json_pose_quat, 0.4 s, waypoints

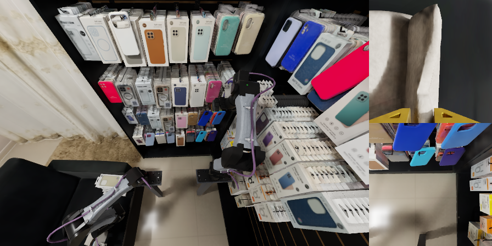R 277 -258 611, 48 -1 -88, 0 -100 1, 93. L -248 524 54, -34 71 -61, 11 68 73, 8. Camera -183 -5 1092, 60 -5 -80, -5 -100 2
{"right": {"position": [0.277, -0.258, 0.611], "rotation": [0.007, 0.969, 0.000, 0.246], "gripper": 0.093}, "left": {"position": [-0.248, 0.524, 0.054], "rotation": [0.181, 0.020, -0.897, -0.402], "gripper": 0.008}}

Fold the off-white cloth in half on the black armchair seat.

{"right": {"position": [0.277, -0.257, 0.611]}, "left": {"position": [-0.238, 0.526, 0.059], "rotation": [0.164, 0.014, -0.880, -0.445], "gripper": 0.004}}
